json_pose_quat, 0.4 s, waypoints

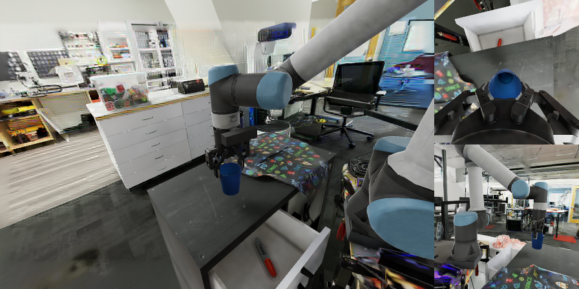R 400 77 127, 0 0 -100, 56 83 0, 72. Camera 185 485 448, 47 -77 -44, -87 -48 -9
{"arm": {"position": [0.400, 0.077, 0.127], "rotation": [0.002, 0.295, 0.955, 0.002], "gripper": 0.072}}

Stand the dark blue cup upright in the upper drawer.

{"arm": {"position": [0.277, 0.190, 0.118], "rotation": [-0.001, 0.213, 0.977, 0.002], "gripper": 0.032}}
